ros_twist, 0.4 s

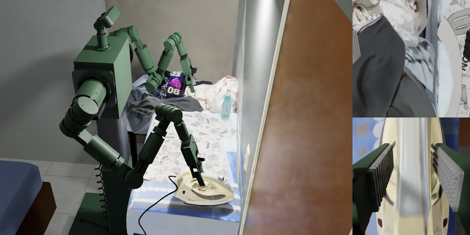R 483 -354 136, 33 -1 -94, -3 -100 0, 36. L 397 431 131, 30 -1 -95, -1 -100 1, 85. Camera 497 -1560 1283, -9 82 -56, 99 10 0

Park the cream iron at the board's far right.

right_twist: {linear: {x: 0.002, y: 0.000, z: -0.049}, angular: {x: 0.00, y: 0.00, z: 0.00}}
right_gripper: {position: 0.000}
left_twist: {linear: {x: 0.000, y: 0.000, z: 0.000}, angular: {x: 0.00, y: 0.00, z: 0.00}}
left_gripper: {position: 0.085}
